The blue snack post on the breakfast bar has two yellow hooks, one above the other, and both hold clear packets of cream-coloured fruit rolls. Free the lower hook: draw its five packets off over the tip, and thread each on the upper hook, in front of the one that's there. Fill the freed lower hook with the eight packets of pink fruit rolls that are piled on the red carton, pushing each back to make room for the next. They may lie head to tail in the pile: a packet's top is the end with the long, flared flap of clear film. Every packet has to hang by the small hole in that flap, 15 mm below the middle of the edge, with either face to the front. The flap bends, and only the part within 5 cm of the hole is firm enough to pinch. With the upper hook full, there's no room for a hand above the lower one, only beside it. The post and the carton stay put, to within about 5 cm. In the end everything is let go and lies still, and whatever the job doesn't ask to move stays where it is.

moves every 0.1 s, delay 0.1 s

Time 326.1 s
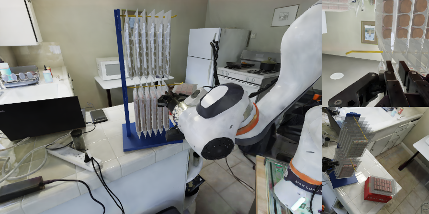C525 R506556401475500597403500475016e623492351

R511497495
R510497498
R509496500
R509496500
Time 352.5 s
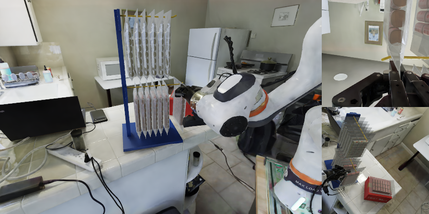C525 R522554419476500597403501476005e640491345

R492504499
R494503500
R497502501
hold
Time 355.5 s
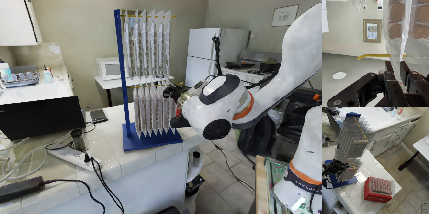C525 R511553417476499597403499476016e629491350

R501507500
R502505500
R502503499
R502501499
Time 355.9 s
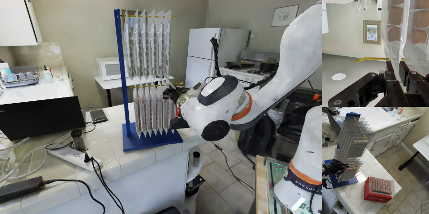C525 R511555417476499597403500476016e628491351

R502501499
R502501499
R502500499
R503500493
R505500486
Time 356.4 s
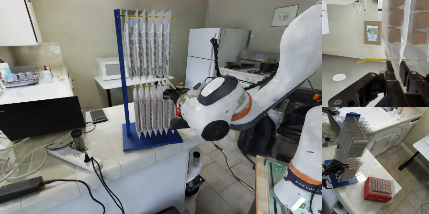C525 R511555417477500597403500477016e628491351

R507499477
R509497471
R510496471
R510495475
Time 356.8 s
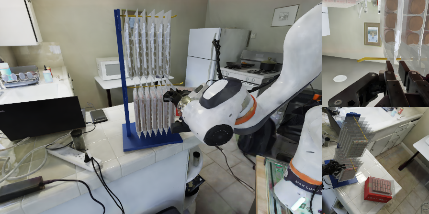C525 R512556411477501597403499477016e628491350

R510495483
R510495487
R510495489
R510495490
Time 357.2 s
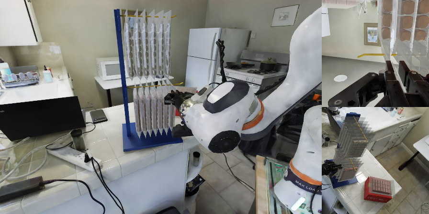C525 R512556405477501597403498477016e629491349

R510495489
R510495489
R510495489
R510495491
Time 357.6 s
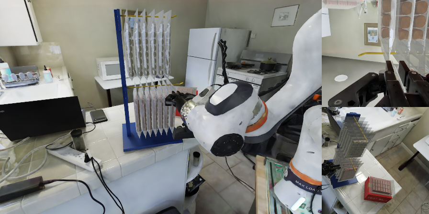C525 R513556402477502597403498477016e629491348

R509495494
R509495497
R508495498
R508495499
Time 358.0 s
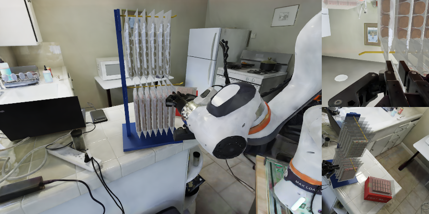C525 R513556401477501597403498477016e630491348

R508495499
R507496499
R506497499
R503498499
hold
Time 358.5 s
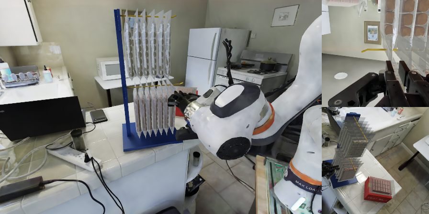C525 R515555401477500597403499477016e631491347

hold
R498501501
R498502501
R498502501
R498502501
R498502500
R498502500
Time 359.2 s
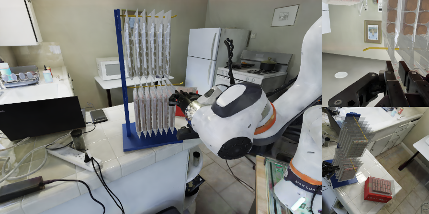C525 R516555401477500597403500477016e633491346

R498502500
R498502500
R512500505496500499500
R526498510493500499500
R527495510494500499500
R535487515493500500500
R539483519491501500500
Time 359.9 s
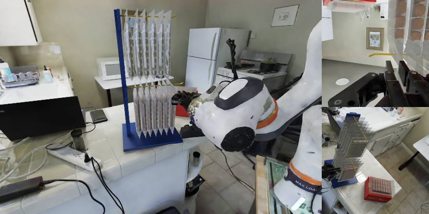C525 R521556404478507597402499478016e640492345

R543482524489501500500
R537484520491500500500
R535484523490500501500
R534486526488501501500
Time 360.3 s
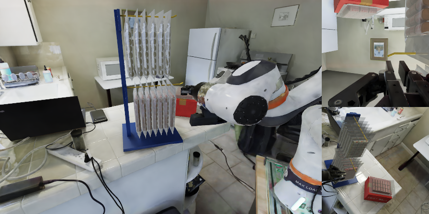C525 R529552410481517597402498481016e652493342

R534486531486501501500
R528488526489501500500
R524488528488501501500
R520490531487501501500
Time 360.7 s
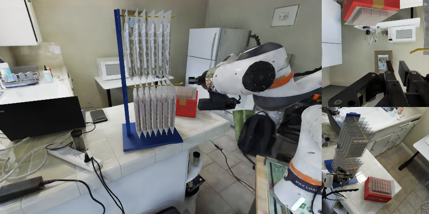C525 R537548420483530594402494484016e662496341

R518490537485501501500
R513490530488501501500
R506488533488501501500
R499488536487500501500
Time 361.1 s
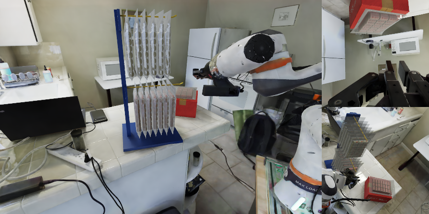C525 R543546430484543589401491486016e667498342

R495488543486501502500
R494490538488501501500
R488492540489501501500
R483494542488501501500
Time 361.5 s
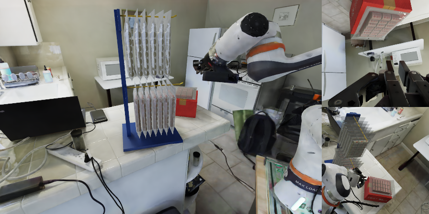C525 R544542440483554582402487488016e667497346

R479495547487501502500
R481495541489501502500
R479496542490501502500
R477496542489500503500
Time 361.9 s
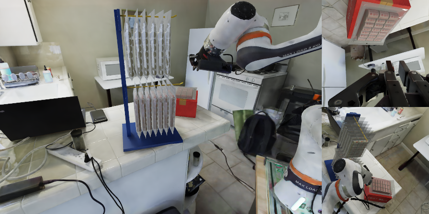C525 R542541453481564574402482491016e660494352

R476496546488500503500
R479496540491500503500
R480496542491500503500
R479498543490500504500
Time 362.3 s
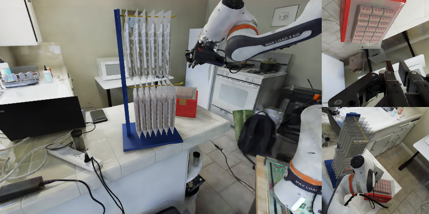C525 R538540464478572566403476493016e652492358

R479497548489501505500
R482497542491501504500
R484497544492501505500
R486498545491501506500
